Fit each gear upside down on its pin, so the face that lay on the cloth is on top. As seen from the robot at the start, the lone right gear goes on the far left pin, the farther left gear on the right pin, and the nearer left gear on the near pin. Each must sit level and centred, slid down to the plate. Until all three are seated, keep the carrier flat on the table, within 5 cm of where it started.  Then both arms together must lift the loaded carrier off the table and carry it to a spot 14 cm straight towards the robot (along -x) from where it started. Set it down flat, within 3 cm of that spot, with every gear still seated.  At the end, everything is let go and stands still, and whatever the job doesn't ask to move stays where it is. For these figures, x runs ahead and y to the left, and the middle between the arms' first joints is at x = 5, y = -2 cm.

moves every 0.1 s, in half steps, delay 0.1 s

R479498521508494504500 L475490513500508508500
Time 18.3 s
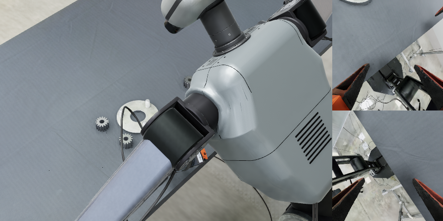C549 R564789502481590462484536592093 L516793452523581554592464515094

R460496542516490507500 L453476526497514514500
R445494549520486507500 L432466543501516520500
R462498532514490505500 L452470538503512514500
R460498532512490507494 L452472536503512514500
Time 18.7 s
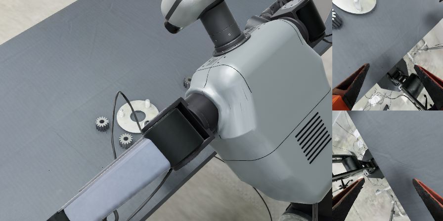C549 R555788510479593470475525594093 L507789457520585550596473507094

R456498544516488507494 L448470533499516516500
R445496553520488507500 L434464543501516520500
R464498532514492505500 L452472536503510514500
R462498532512492505500 L452474536501512514500
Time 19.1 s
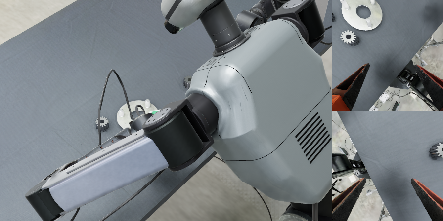C549 R547787518477595477467514593088 L497784462516587547599483498094

R454500544514488505500 L448474531497516514500
R443498553518486507500 L430466542501516520500
R464500534512492503500 L448474529501510514500
R464504534508490500500 L448478529501510512500
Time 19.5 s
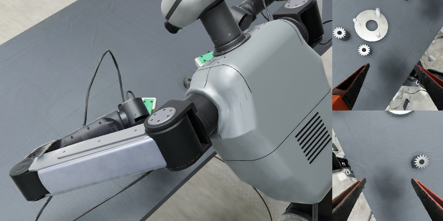C549 R538786525475595484459504591088 L488780468513589544599492487094

R454506544508484498500 L444478529497516512500
R443506553510484499500 L428472536497514514500
R462506534506490498500 L447478527499508510500
R464508530504490496500 L449482527500510506500
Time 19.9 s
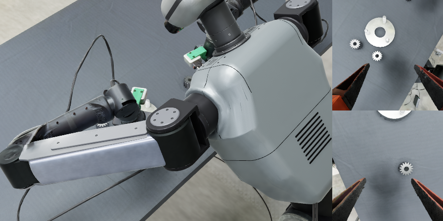C549 R529787533477596487450500586088 L478776473511591541597499476094

R460510540504484494500 L444484529498520504500
R447510547504484494500 L426480536498518504500
R466508528502492496500 L449484525500508504500
R479506517502496498500 L455488522500506502500
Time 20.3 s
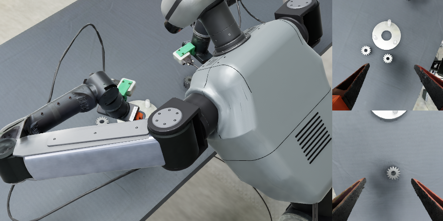C549 R521788541481597486441500581088 L468774478514592537593501463094

R489506513502496498500 L463490520498514500500
R489506515502496498500 L457488522498510502500
R491504512 L465488520498508502500
R493504512500498498500 L475492517498506500500
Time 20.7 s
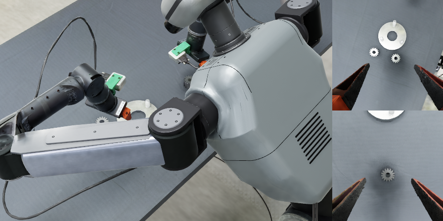C549 R519789542482597486438500579088 L461773481517592534589501454094

R496504508 L483492513500504498500
R498502506 L489494509500504498500
L490494507500504500500
R500502504 L490494507500504500500
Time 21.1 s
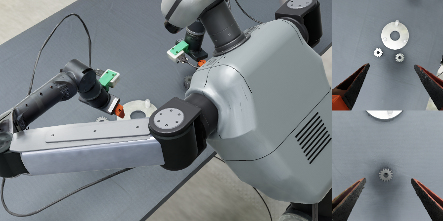C549 R519789543483598486438500578088 L457772483518593533587501451094

R502504504 L491494510498504500500
R502504504 L491496510
L493496510500504500500
L500496506
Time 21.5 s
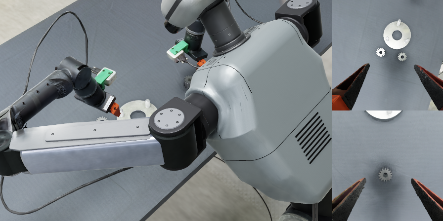C549 R518789543483598486438500578088 L455771484518593532586501449094

L504496504
L506498502
L506498502
L506498502
L506498502
L506498502
L504498502
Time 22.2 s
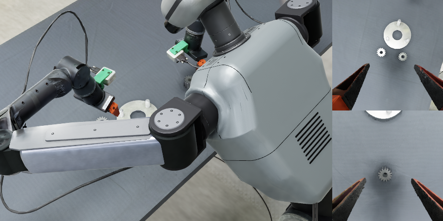C549 R518789544483598486438500578088 L455771484519593532586501448094

hold
hold
hold
hold
R506524496502508498482
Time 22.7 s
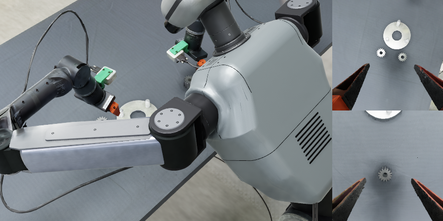C549 R518789544483598486438500578088 L455771485519593532585501448094

R512544493502514498482
R515544489500512496490
R508534492500508498492
R502530494500504500493
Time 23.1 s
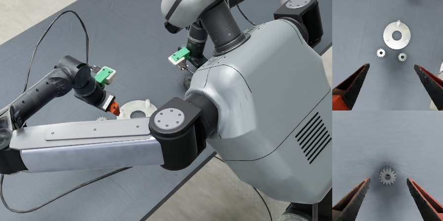C549 R521797543484598489444500583067 L455771485519593532585501448094

R502528494
R500522494500504500500
R498514496
R498512496
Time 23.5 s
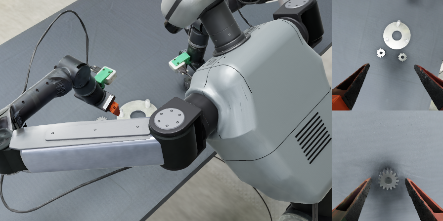C549 R521801543484598490446500584064 L455771485519593532585501448094

R498512498
R498514496
R498514496
R498510496
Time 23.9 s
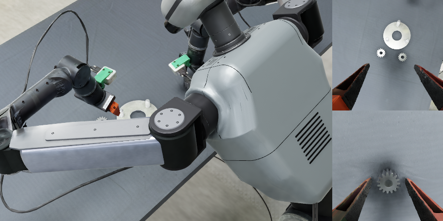C549 R521804542484598490447500585064 L455771485519593532585501448094

R498506498
R496506498
R498504498
R498502496
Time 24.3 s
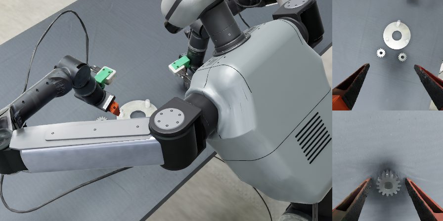C549 R521805543484598490447500585064 L455771485519593532585501448094

hold
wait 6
R500500500500498500460
R500500500500498500460
R500500500500500500460
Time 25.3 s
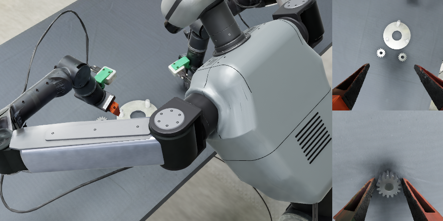C549 R521805542484598490446500584042 L455771485519593532585501448094

R500500500500500500460
R500500500500500500460
R500500500500500500460
hold
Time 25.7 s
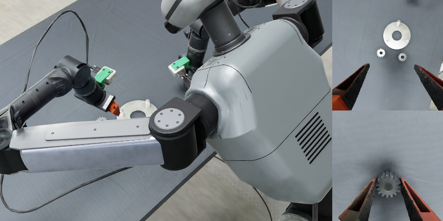C549 R521805542484598490446500584042 L455771485519593532585501448094

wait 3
R500482500498500502490 L502500502501496484478
R500466500 L502502504504494468478
R498454500493498510490 L492504502504490462481
R496450504489494517490 L488508497502488462491
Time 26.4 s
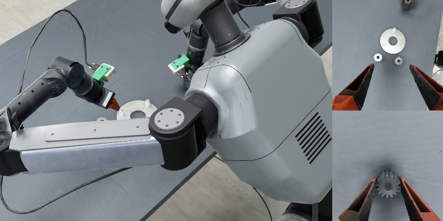C549 R520801541481597486445501583042 L457770487535587535584487448069

R498452506483494523490 L492510500500490462500
R496452506481492527490 L496510504500492462500
R494454504478492529490 L496510508498492462500
R492456504479490527490 L498510508498492462500
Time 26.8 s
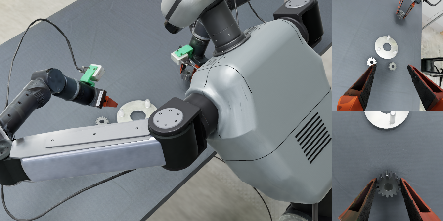C549 R518792539465589469437502578042 L458770488556573538579464451065

R488460503477490525490 L501510512498492462500
R482462505477492525490 L507510516496494460500
R476466501477492525490 L511508521496494460500
R472466499475490525490 L511510521494494462500
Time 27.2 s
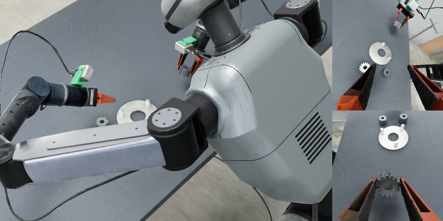C549 R515784536455574450428503570042 L458769492573555541569443455065

R468468494473490525490 L513510521494492462500
R464472490473492523490 L515510523496490462500
R459474484471492523490 L517510523496488464500
R455474478471492523490 L517510523494486464500
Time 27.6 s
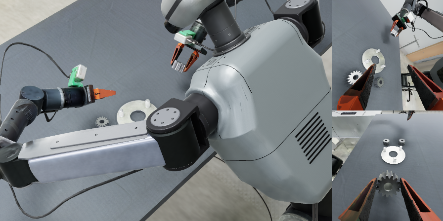C549 R509778534448554433422502563042 L460769497581535546554426461065

R449476477471496523490 L517510525496482466500
R445476475469498522490 L515510527496478468500
R441480471469500522490 L515510525498478468500
R440482467469502522490 L513510527498476468500
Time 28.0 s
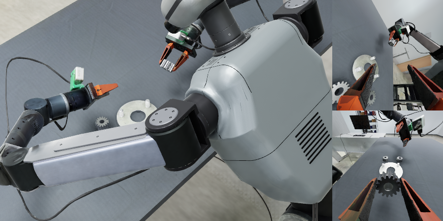C549 R498773529442529424420501561042 L462769503580516558541414468065

R436484465469506522490 L515510527498474470500
R434484465469510522490 L517510525499474472500
R436486465473512521490 L519508519499478474500
R444488465477512519490 L517508515499482478500
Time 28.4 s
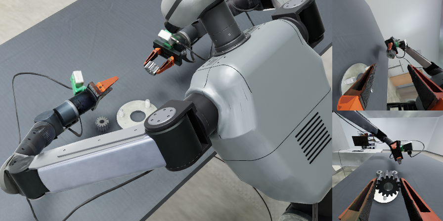C549 R486771524433504426426500567042 L463769509569502573529408475065

R457490474483510515490 L513506511501486484500
R467492478485508511490 L512506505501492488500
R471492482487506511490 L510504503498496492500
R475492483489506509490 L508504502498496494500
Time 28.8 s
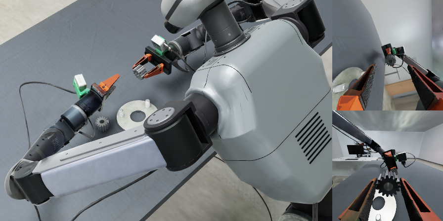C549 R478771520428490431431500572042 L464770511563496578523405477065

R479490485492504508490 L506502502
R483490489494504508490 L506504500
R486490491494502506490 L506502500500498498500
R490490491494500506490 L504502498
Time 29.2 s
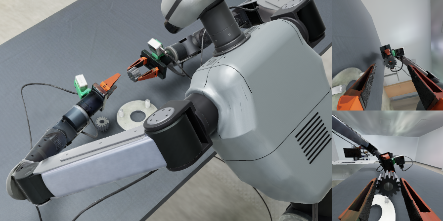C549 R475771517426485434434501575042 L464769512561495579522405477065

R488490493496502508490 L504504496
R488490493494502506490 L502504496
R488490491494502506490 L502504496
R492488494496500506490
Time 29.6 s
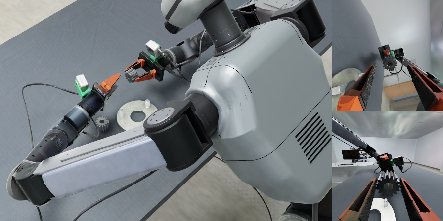C549 R473771517425482437436500577042 L465770512561494579521405477065

R496488496
R500490500
R500490500
R500490500
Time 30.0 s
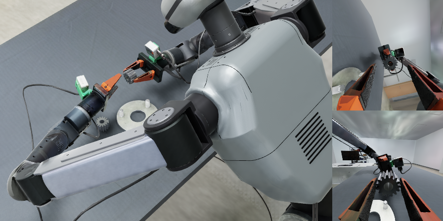C549 R472771516425481437436500576042 L465770512561494579521405477065

R500490500
R500492500
R498494500
R498496500
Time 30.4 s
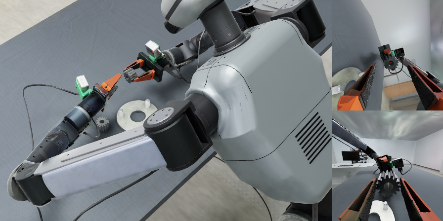C549 R472770516425480437435500576042 L465770511561494579521405477065

hold
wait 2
L517498515
L535498528
L544496532
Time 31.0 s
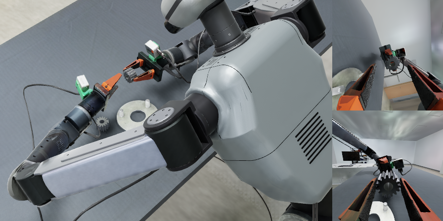C549 R472769516426480436435500576042 L467770514560495580522405477065

L546496530
L531498522
L521498515
L512500509
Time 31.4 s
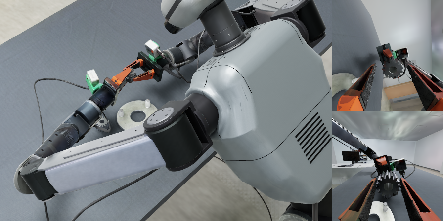C549 R472769516426480436435500576042 L473770518561494579521405477065

L508500504
L504500504500500500460
L504500502500500500460
L504500502500500500460
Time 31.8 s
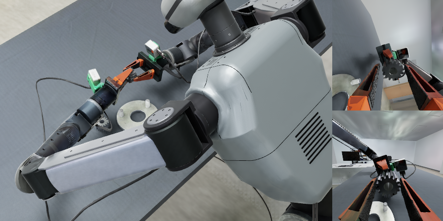C549 R472769516426480436435500576042 L473770518561494579521405477042

L502500502500500500460
L502500502500500500460
L502500502500500500460
R500500500500500500518
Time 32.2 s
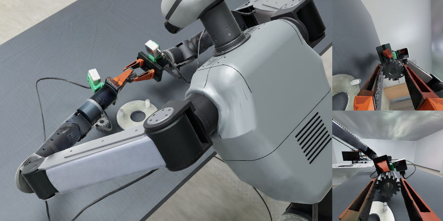C549 R472769516426479437435500576042 L473770518561494579521405477042

R500500500500500500518
R500500500500500500515
R502508500 L502494498
R502508500 L500492498
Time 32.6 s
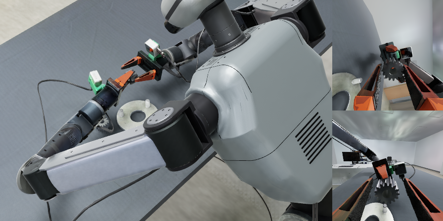C549 R472768516426478436435500576058 L474771518560495580521405479042

R502504500 L498492500
L498494500
R523502519 L492496492499512512490
R544504538 L487502481497524522490
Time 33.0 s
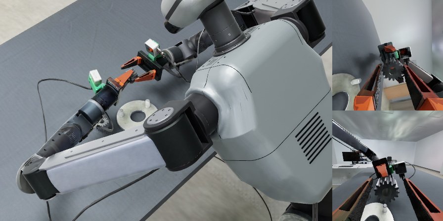C549 R472768516426478436434500576058 L475771517564497577522405477042

R555504551502502498505 L475500483499526528490
R557506559502504498505 L473500485499526528490
R559502553 L473502485499526528490
R559504551 L477502489498524530490
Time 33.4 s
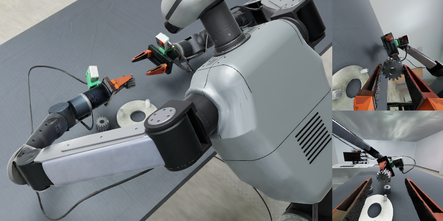C549 R483768525426478436435500576063 L471772512578512561535410473042

R554504549 L480500491500524530490
R550504545 L480500491501524528490
R536504534 L480502491500520530490
R525506527 L480502491502518532490
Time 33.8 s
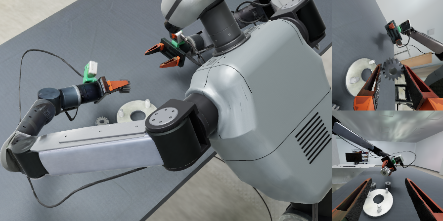C549 R492768533426478436435500576063 L468774508583530546548419466042

R513504515 L481500489502518532490
R508504508 L482502491502518532490
R504504504 L484504491502514534490
R504504504 L486504491502512536490
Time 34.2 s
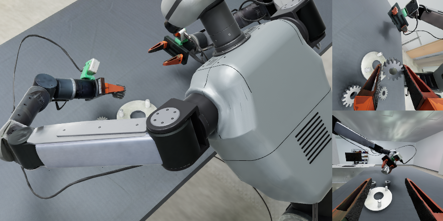C549 R493768534426478436435500576063 L465776505579550535561433458042

R504502504 L487504489502510536490
L484506491502508536490
L482508491502506536490
L482508491502506536490
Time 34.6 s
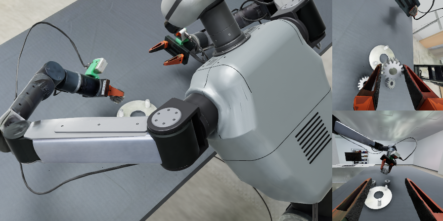C549 R493768534426478437435500576063 L463779503566570529573451453042

L484508491500506536490
L486510493500504536490
L490512497500506536490
L496512498500508536490
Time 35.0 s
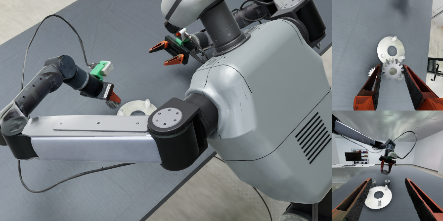C549 R493768534426478437435500576063 L460782500545586524582471450042

L500514502498508536490
L506514504498510534490
L510518509498512532490
L513520511498514530490
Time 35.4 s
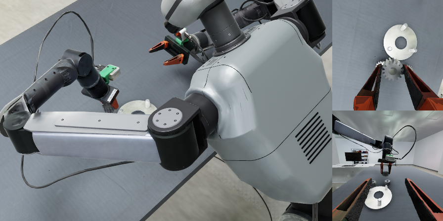C549 R493768534426478437435500576063 L457785499522596519584492446042

L519526513499510518490
L523526513500506506490
L515524511
L510520509500500502490
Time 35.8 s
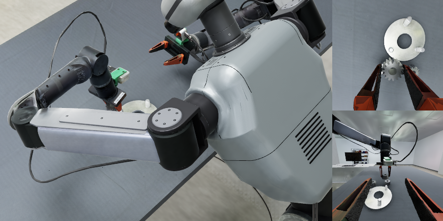C549 R493768534426478437435500576063 L460790501514598517581499442042

L506516506
L508514508
L506514508
L505516510
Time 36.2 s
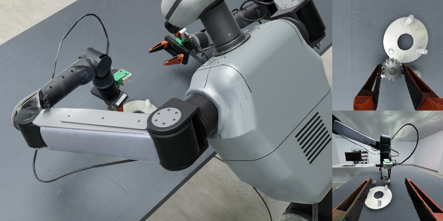C549 R493768534426478437435500576063 L460792501512598516581499442042

L506514508
L506510506
L504506506
L504504506
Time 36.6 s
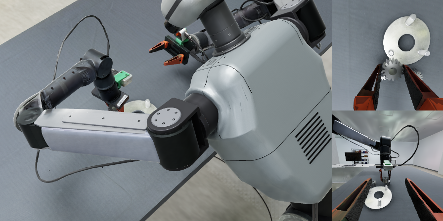C549 R493768534426478437435500576063 L461793502512598516582499442042

L502502504
L504502504
L502502504
L502502504
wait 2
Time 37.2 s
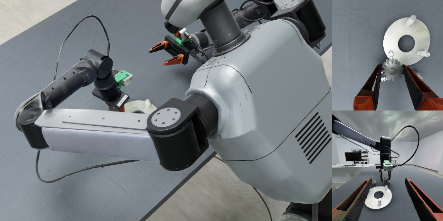C549 R493768534426478437435500576063 L461794502513598516582499442042

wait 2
L506504508
L511506515
L519506521
L523504523
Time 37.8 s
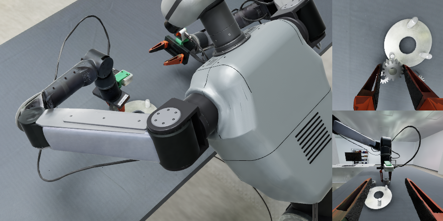C549 R493768534426478437435500576063 L462795504512598517582499442042

L517504519
L511504511
L508506504
L504506502
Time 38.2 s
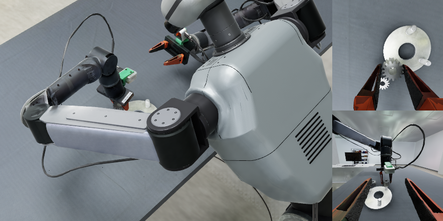C549 R493768534426478437435500576063 L464796507513598517581499442042

L504508502
L502510502
L502512502
L500516502
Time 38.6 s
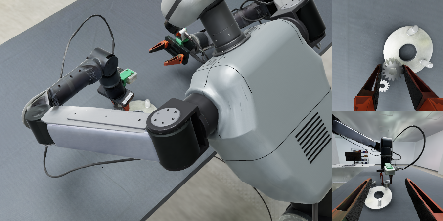C549 R493768534426478437435500576063 L464797507513598517582499442042

L500518502
L500518502
L502516500
L502514500
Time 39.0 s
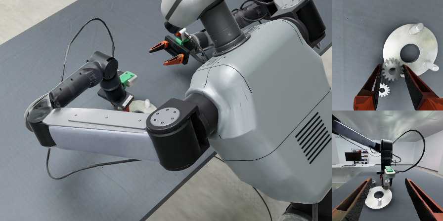C549 R493768534426478437435500576063 L464801507513598517582499443042

L502514500
L502512500
L502508500
hold
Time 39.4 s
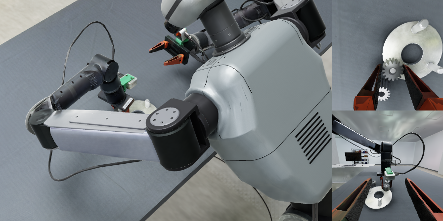C549 R493768534426478437435500576063 L464802507513598517582499442042

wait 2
L500502502500500500518
L500500502500500500518
L500500500500500500515
hold
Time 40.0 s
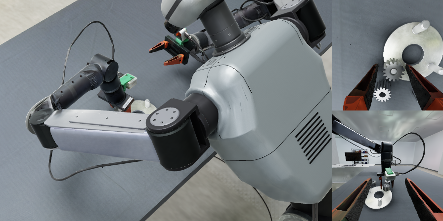C549 R493768534426478437435500576063 L464802508512598517582500442058

hold
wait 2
L496478496
L494456496
L475452485500500502505
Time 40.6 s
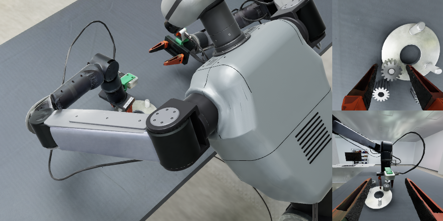C549 R493768534426478437435500576063 L466799508514598517581498441059

L451462473500500504505
L455482476
L459492476
L465496474
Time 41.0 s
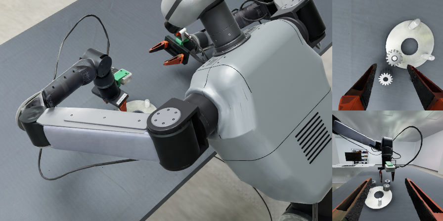C549 R493768534426478437435500576063 L460795504513598517581500441063

L465498476
L467498480
L475496483
L481496487
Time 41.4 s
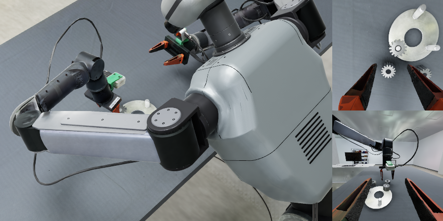C549 R493768534426478437435500576063 L455795501512598516581500441063

L483498489
L485498489
L483498489
L483498489
